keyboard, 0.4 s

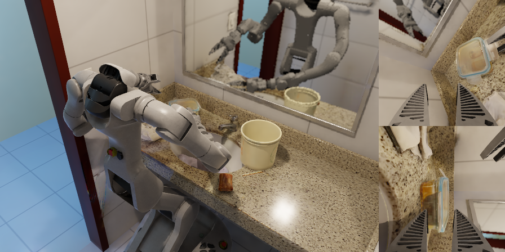R -6 1016 1607, -22 14 96, -3 -99 14, 60. L -181 866 1675, 36 53 77, 20 76 -62, 72. Camera 1087, 0 56 83, 100 0 0

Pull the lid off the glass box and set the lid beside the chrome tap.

R> a2 f1 w5 x1 L> x1
